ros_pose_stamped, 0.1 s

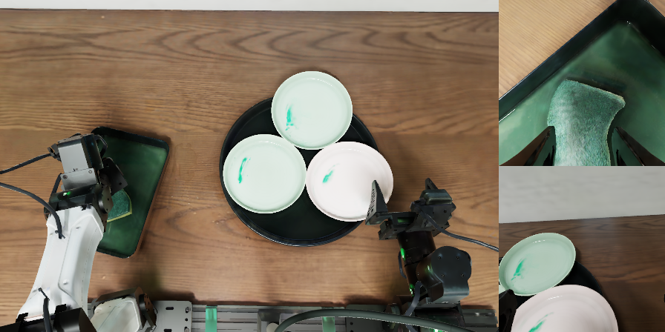R 239 -236 174, 98 8 -16, 7 -100 -5, 96. L 271 355 92, 43 31 -84, 58 -82 0, 37. Camera 25 31 899, 32 1 -95, 2 -100 -1
right_pose: {position: {x: 0.2389, y: -0.2358, z: 0.1740}, orientation: {x: -0.760, y: -0.010, z: -0.648, w: 0.042}}
right_gripper: {position: 0.0956}
left_pose: {position: {x: 0.2712, y: 0.3551, z: 0.0924}, orientation: {x: -0.915, y: -0.291, z: -0.265, w: 0.087}}
left_gripper: {position: 0.0368}

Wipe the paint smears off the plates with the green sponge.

right_pose: {position: {x: 0.2389, y: -0.2359, z: 0.1741}, orientation: {x: -0.760, y: -0.010, z: -0.649, w: 0.042}}
left_gripper: {position: 0.0406}
